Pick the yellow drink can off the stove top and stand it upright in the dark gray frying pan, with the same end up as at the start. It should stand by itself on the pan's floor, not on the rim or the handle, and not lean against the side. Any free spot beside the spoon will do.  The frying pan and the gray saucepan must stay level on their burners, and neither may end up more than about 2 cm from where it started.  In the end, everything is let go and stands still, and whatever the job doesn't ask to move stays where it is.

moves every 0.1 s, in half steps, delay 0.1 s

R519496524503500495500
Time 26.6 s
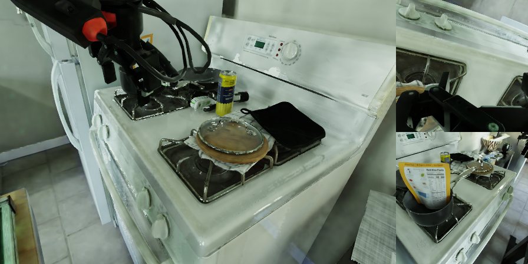C532 R470541349494597525421480558088e376463265

R540490545504500493500
R557486567507500488500
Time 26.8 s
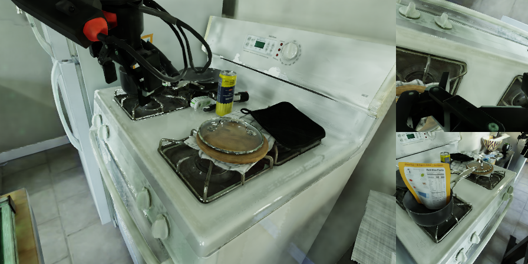C532 R471540350495597526421481558088e376463265

R546486559504500493500
R553484568506500492500
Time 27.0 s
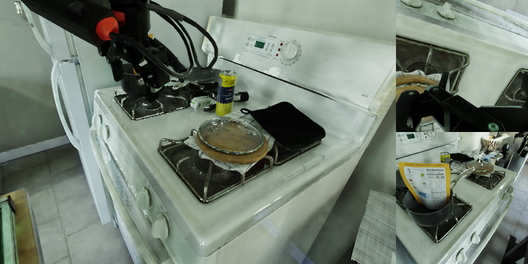C532 R474540353499596527420483558088e378462266

R559482572506502492500
R568478582507502490500
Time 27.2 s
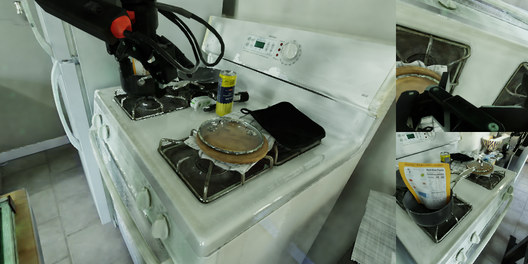C532 R478539357501596528420484557088e381460269

R553482566506502492500
R554482570506502492500
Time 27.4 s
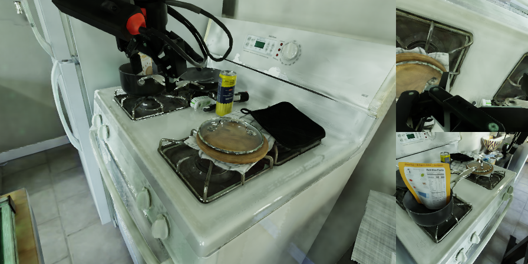C532 R482538362504595530419485557088e384459271

R559480574505502490500
R566476583507502490500
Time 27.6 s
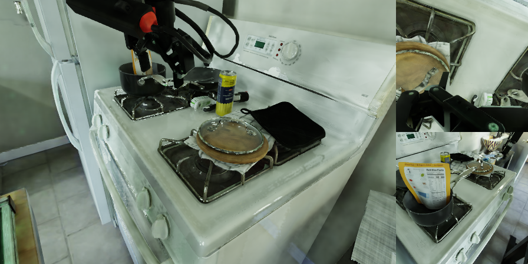C532 R485538366506595531419487557088e387457274

R553480568506502492500
R556482571506502492500
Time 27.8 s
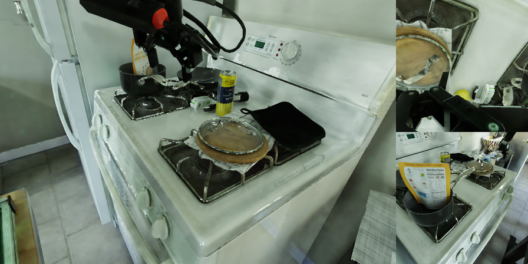C532 R489536371509594533418489557088e390456277

R559482574508504491500
R566478583507504490500
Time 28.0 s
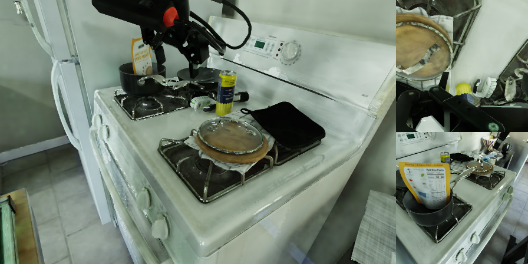C532 R493536375512593534418490557088e392455280

R553484568506504492500
R556484571506502492500
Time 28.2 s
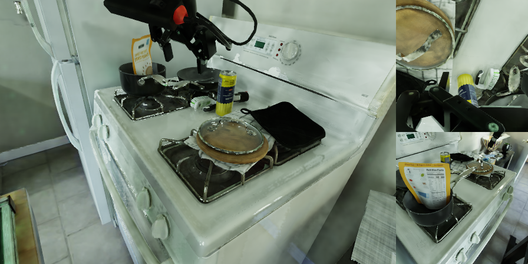C532 R497534379515592535418492557088e395455283

R560482576508502491500
R568478584509502489500
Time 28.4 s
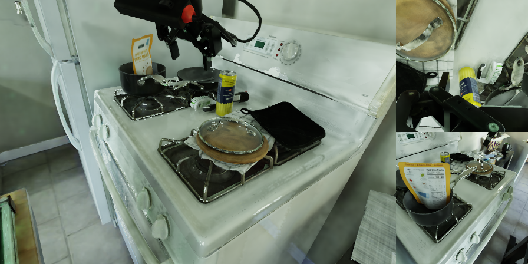C532 R500534383517592536418493557088e398454286

R554482570506502492500
R556484571506502492500
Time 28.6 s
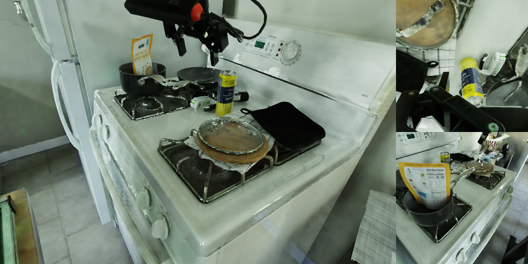C532 R504533388520590538418494557088e401454289

R562482576508502491500
R565480581509504489500
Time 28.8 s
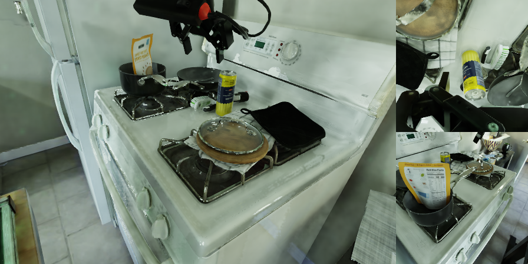C532 R508532392522589539418496557088e403454292

R556484569508502491500
R550486565507502494500
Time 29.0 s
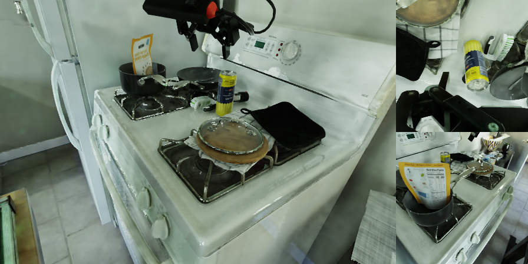C532 R512531396525588540418497557088e406454295

R544486558507502494500
R540484553507502494500
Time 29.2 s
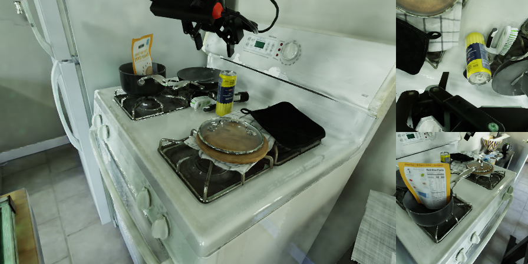C532 R515530400527587541418498557088e408454298

R537486548505502494500
R531488543505502496500
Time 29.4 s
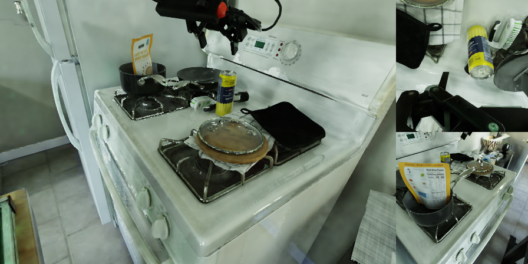C532 R517530403528586542418499557088e410455300

R528488538
R525490534
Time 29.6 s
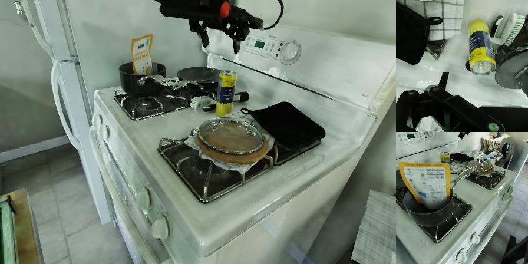C532 R519529405529586542418500557088e411455302

R522490533503502497500
R522490531
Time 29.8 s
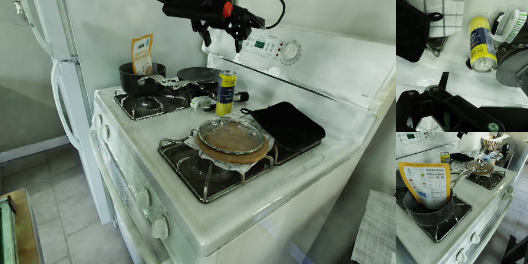C532 R520529406530585543418500557088e412455303

R520490532505502496500
R516492527
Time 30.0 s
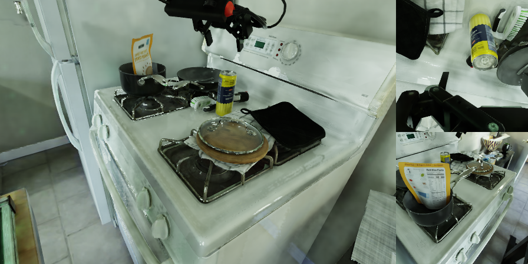C532 R521529407531585543418500557088e413456304

R512492521
R509494516
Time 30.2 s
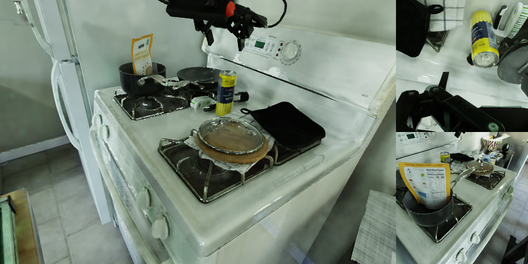C532 R522529408531585543418501557088e414456305

R508492514
R506492515
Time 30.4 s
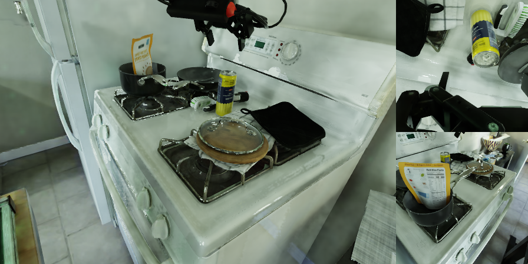C532 R522529409531584543418501557088e414456305

R506492515
R506494513
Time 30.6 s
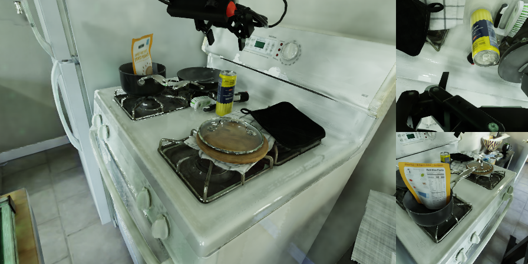C532 R522528409532584544418501558088e414456305

R505498509
R504500505
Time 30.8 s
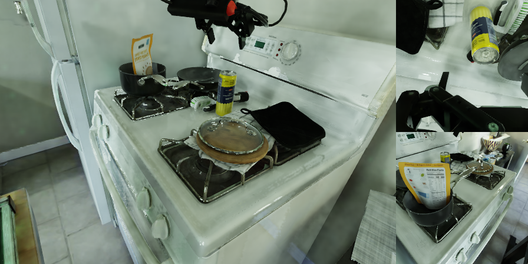C532 R523528410532584544418500558088e414456305

hold
hold
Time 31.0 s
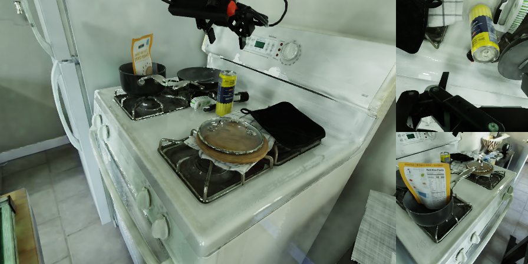C532 R523528410532584544419500558088e415456306

hold
hold
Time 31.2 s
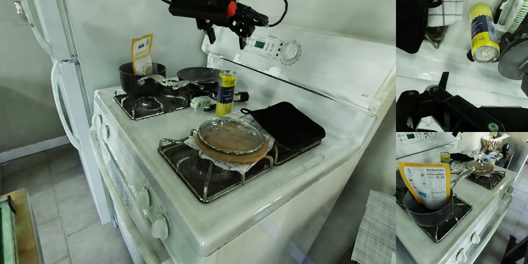C532 R523528411532584544419500558088e415456306

hold
R505522517497500503500
R509544537495500504500
R511546538495500504500
R516556547493500504500
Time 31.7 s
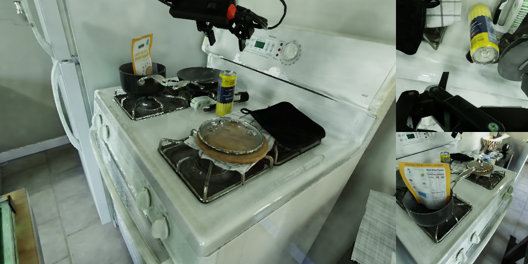C532 R523530413531585544419500558088e416457308

R518554549493500504500
R520550546493500504500
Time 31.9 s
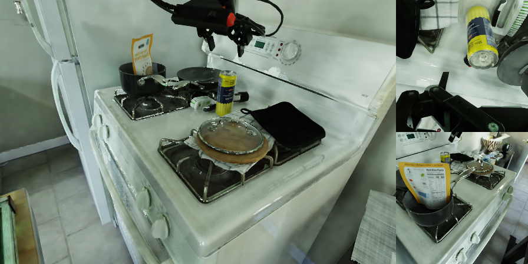C532 R524535416530586542419499558088e418458311

R518534534
R517530528
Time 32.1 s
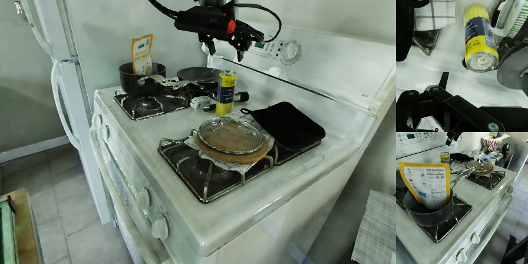C532 R525538419529586541419499558088e421459315

R513524523
R510522520496500501500
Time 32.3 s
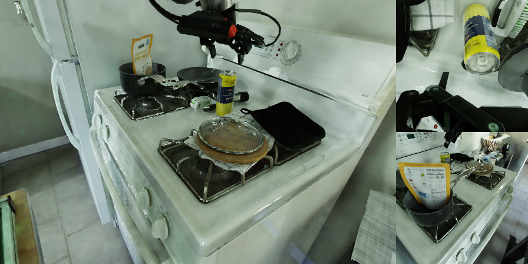C532 R526541421528587541419499558088e423461317

R509520518
R509518518
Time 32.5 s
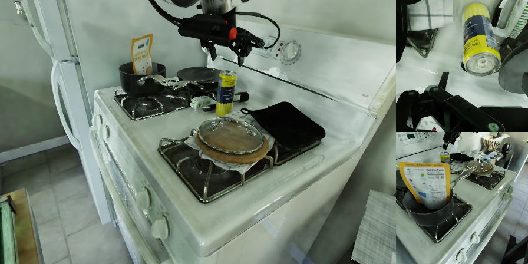C532 R526542423528587540419499558088e424461319

R509516516496500501500
R508514514
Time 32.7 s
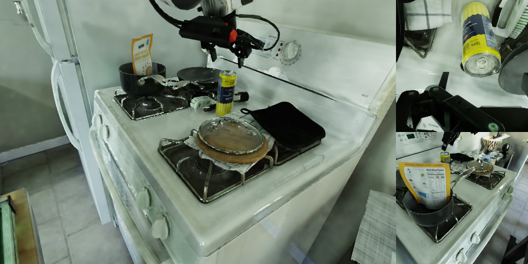C532 R527544424528587540419499558088e424462320

R508514512
R505514511
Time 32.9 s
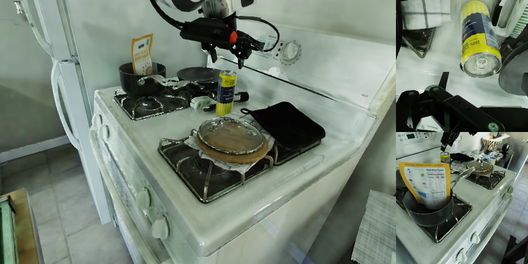C532 R527545425527588540419499558088e425463321

R504510507
R503506503
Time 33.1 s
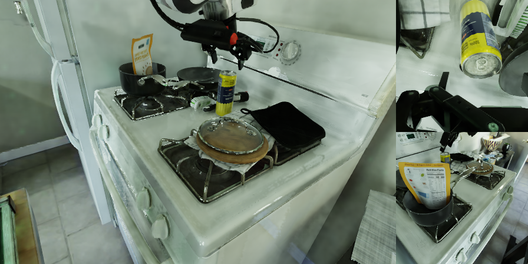C532 R527546426527588540419499558088e426463322

hold
hold
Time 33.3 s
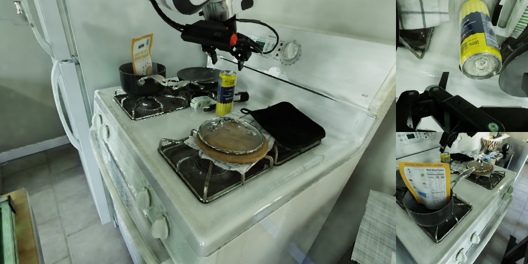C532 R527546426527588539419499558088e426464322

hold
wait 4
R501500496
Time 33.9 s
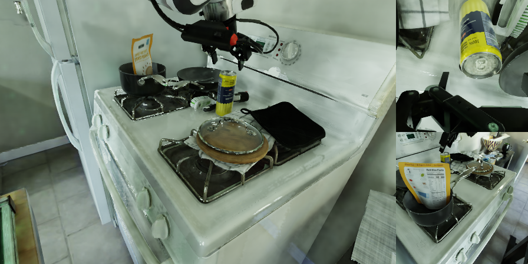C532 R527546427527588539419499558088e426464322

hold
hold
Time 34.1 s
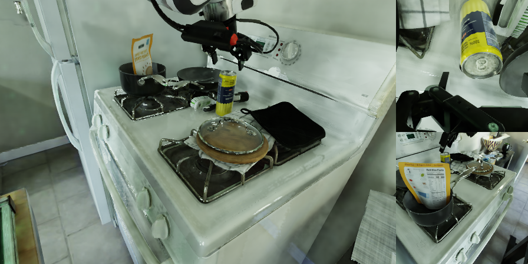C532 R528546427528588539419500558088e426464322

R502518499
R502534501
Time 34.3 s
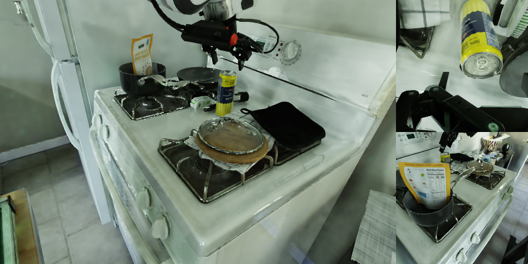C532 R528546427528588539419500558088e426464323

R503544503
R506544505
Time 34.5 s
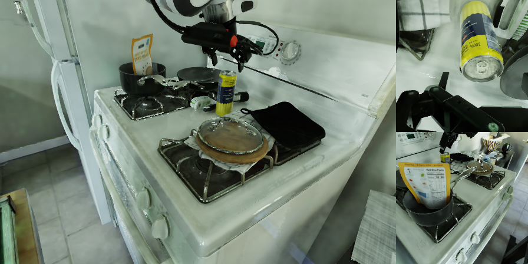C532 R528548427527588538419500558088e427464323

R506538507
R506530505
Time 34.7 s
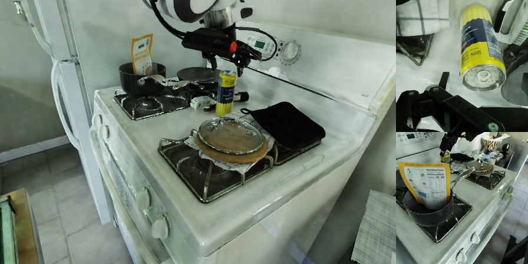C532 R528552427527589537419500558088e428465324

R506522505
R503518503
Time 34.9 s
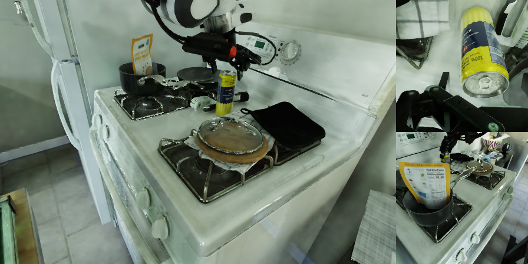C532 R528554427527589537419500558088e429466325

R503518503
R503518503
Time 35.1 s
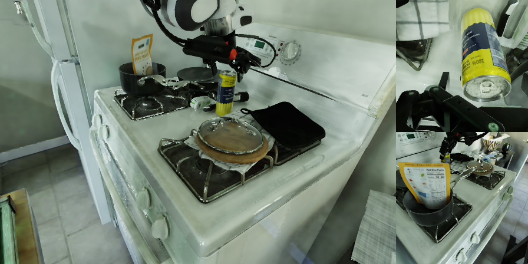C532 R528556427527589537419500558088e429466326

R501514502
R501510502
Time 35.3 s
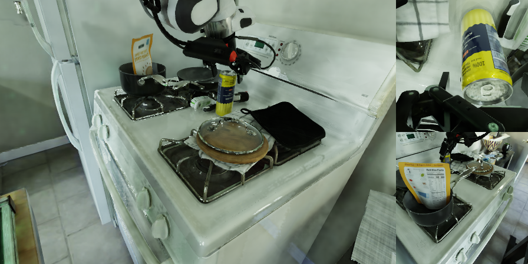C532 R529557428527589537419500558088e429467326

R500504500
hold
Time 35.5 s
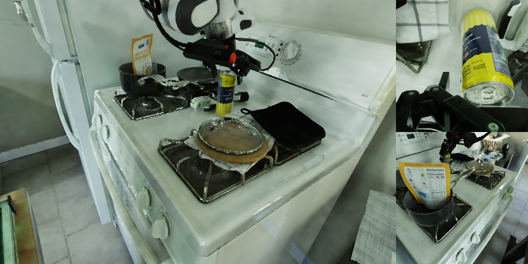C532 R529558428527589537419501558088e430467327

hold
hold
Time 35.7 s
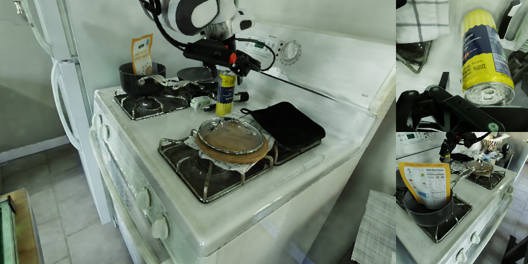C532 R529558428527589537419501558088e430467327

hold
R495504497
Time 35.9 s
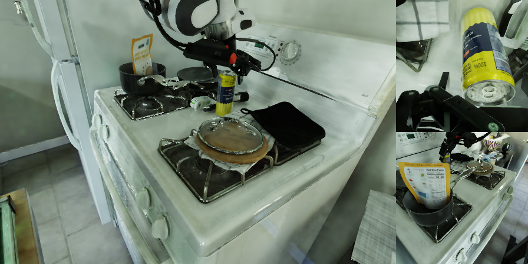C532 R529558428527588538419500559088e430467327

R495502497
R495500497
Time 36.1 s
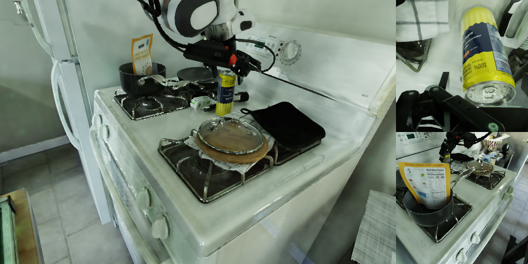C532 R529558428528588538419500559088e430467327

R497498497
R497496497
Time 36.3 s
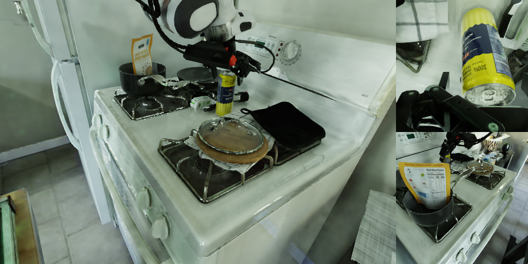C532 R529558428527588539419500558088e430467327

R497496497
R497496497498500501460
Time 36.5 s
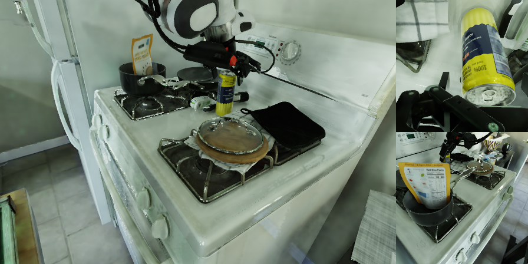C532 R529558428527588539419500558088e430467327

R497496497498500501460
R497496497498500501460
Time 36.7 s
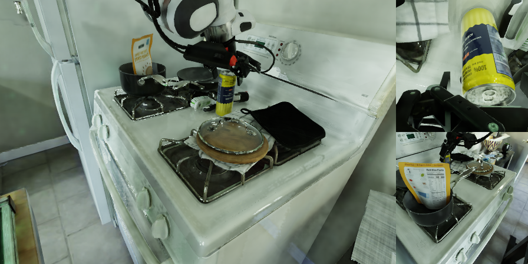C532 R529558428527588539419500558081e430467327

R497498497498500501460
R497498497498500501460
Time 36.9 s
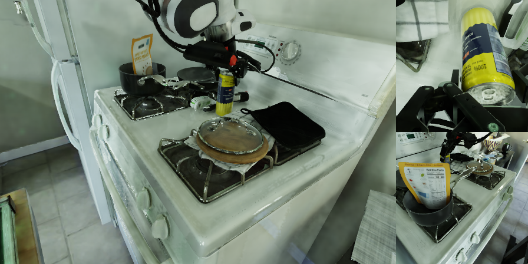C532 R529558428528588539419500558062e430467327

R497500497498500501460
R497500497498500501460
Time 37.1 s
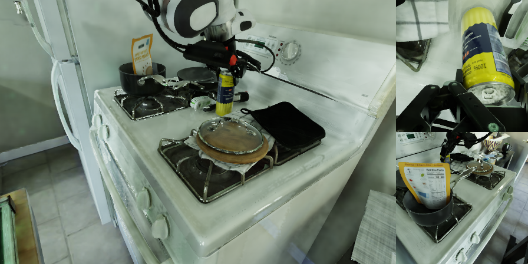C532 R529558428528588539419500558058e430467326

R497500497498500501460
hold
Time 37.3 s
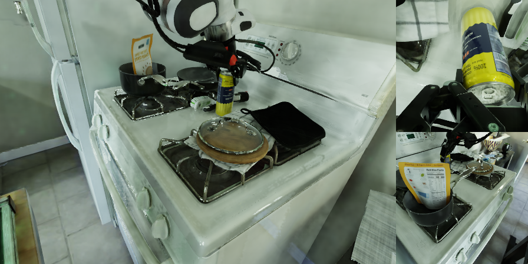C532 R529558428527588539419500558058e430467326

hold
hold
hold
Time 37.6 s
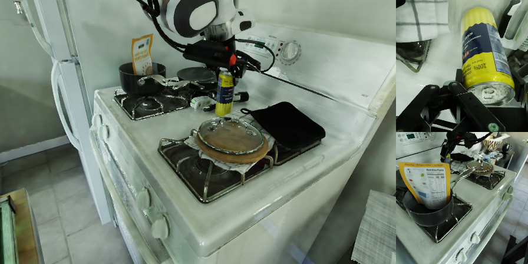C532 R529558428527588539418500558058e430467326

R500458500
R500414500
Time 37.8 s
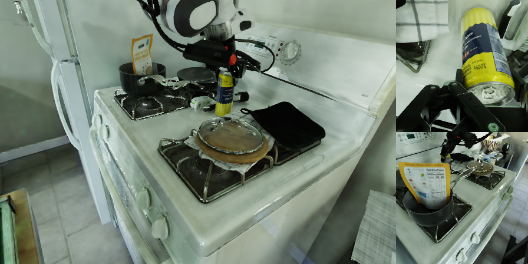C532 R528558427527588538418500558058e429466326

R504372505
R508340512
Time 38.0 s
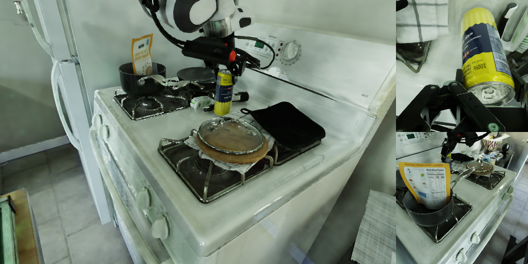C532 R527555427526589537418500557058e428465325

R503338539
R497350561
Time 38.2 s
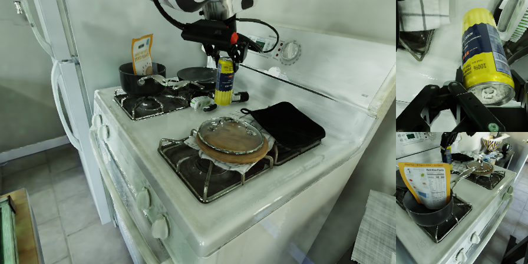C532 R527544426526589537418500557058e426464322

R490394588
R489432605
